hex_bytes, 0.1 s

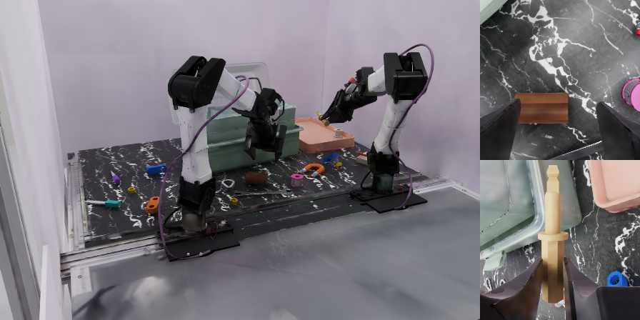R 319 424 1485, -62 49 61, 70 70 16, 20. L 84 491 1272, 18 72 67, 96 1 -27, 74. Camera 583, 0 37 93, 100 0 0

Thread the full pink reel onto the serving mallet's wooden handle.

74C7EC7BF8D18156F2FFF8508CC7EA7CB6FC8603E1
